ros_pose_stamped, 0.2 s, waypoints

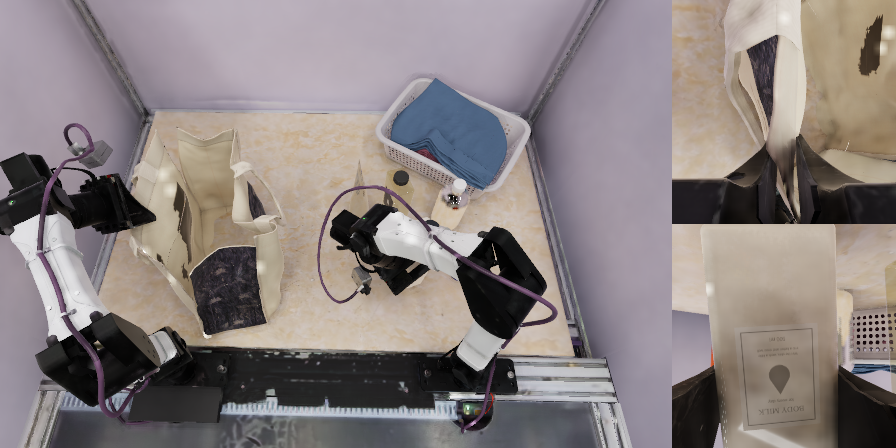R 245 -209 115, 26 -48 -84, 86 51 -2, 75. L 247 348 256, 64 -37 -67, -8 -90 43, 13. Camera -159 -41 965, 48 2 -88, 2 -100 -1
right_pose: {position: {x: 0.2450, y: -0.2089, z: 0.1153}, orientation: {x: 0.473, y: 0.834, z: -0.150, w: 0.242}}
right_gripper: {position: 0.0753}
left_pose: {position: {x: 0.2468, y: 0.3476, z: 0.2564}, orientation: {x: 0.914, y: 0.038, z: 0.340, w: 0.219}}
left_gripper: {position: 0.0126}

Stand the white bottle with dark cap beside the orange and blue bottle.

right_pose: {position: {x: 0.2534, y: -0.2188, z: 0.1298}, orientation: {x: 0.456, y: 0.825, z: -0.169, w: 0.289}}
right_gripper: {position: 0.0351}
left_pose: {position: {x: 0.2480, y: 0.3499, z: 0.2563}, orientation: {x: 0.915, y: 0.041, z: 0.339, w: 0.217}}
left_gripper: {position: 0.0000}
